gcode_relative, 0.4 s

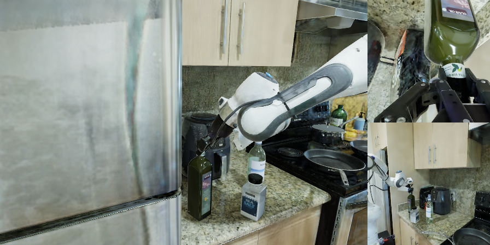R 495 291 279, 51 30 -80, -51 86 0, 29. Camera -171 641 575, 89 -37 -24, -39 -92 0

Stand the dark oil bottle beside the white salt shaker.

G91 G1 X-0.1 Y0.3 Z1.7 A0.0 B-0.2 C0.1 S0.0
